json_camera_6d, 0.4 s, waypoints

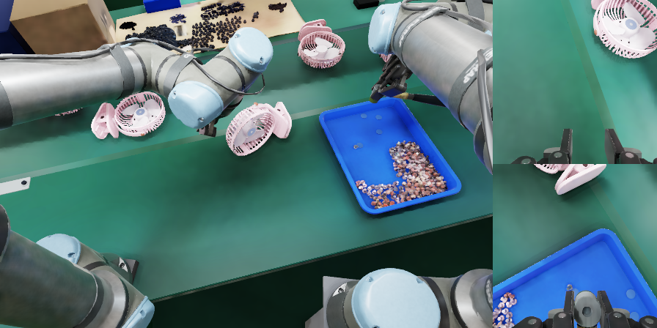R 326 -180 753, -27 43 86, 27 -82 50, 24. L -112 -105 777, -41 28 87, 6 -94 33, 32. Camera 776, -6 -53 -85
{"right": {"position": [0.326, -0.180, 0.753], "rotation": [-0.925, -0.365, -0.107, 0.267, -0.824, 0.499], "gripper": 0.024}, "left": {"position": [-0.112, -0.105, 0.777], "rotation": [-0.909, -0.189, -0.372, 0.062, -0.943, 0.328], "gripper": 0.032}}

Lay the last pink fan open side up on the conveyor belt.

{"right": {"position": [0.326, -0.180, 0.753], "rotation": [-0.926, -0.363, -0.106, 0.266, -0.825, 0.499], "gripper": 0.000}, "left": {"position": [0.006, -0.107, 0.750], "rotation": [-0.759, -0.534, -0.373, 0.543, -0.835, 0.092], "gripper": 0.032}}
